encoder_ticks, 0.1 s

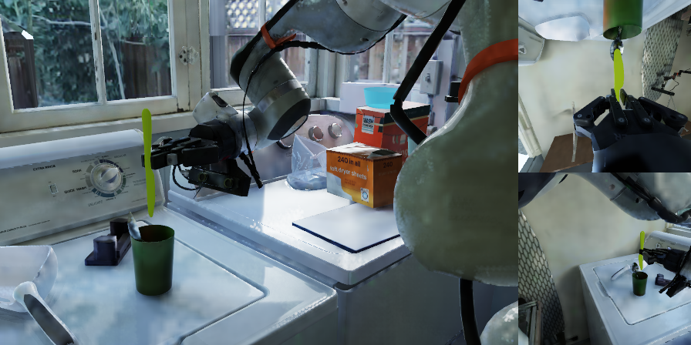R joints -49 42 27 -93 51 75 -133, 558 -10 224, -15 99 -4, -99 -15 0, 15. Camera -45 367 403, 67 -69 -28, -71 -70 0
1493,2525,2358,992,2632,2901,537,15

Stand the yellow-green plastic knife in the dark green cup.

1495,2531,2356,1002,2621,2891,540,0
